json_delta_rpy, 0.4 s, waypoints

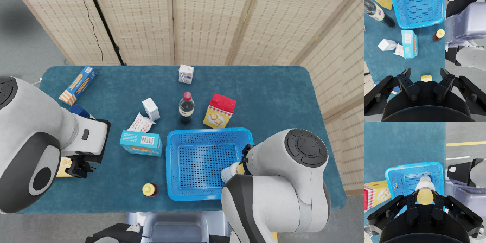R 348 -192 214, 1 0 -100, -100 -3 -1, 34. L 332 255 310, 0 -1 -100, -100 -1 0, 85. Camera 245 10 848, 36 2 -93, 11 -99 2

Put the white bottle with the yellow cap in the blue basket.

{"right": {"position": {"x": -0.8, "y": -0.1, "z": 0.0}, "rotation": {"roll": -0.1, "pitch": 0.6, "yaw": 0.0}, "grip": 0.88}}
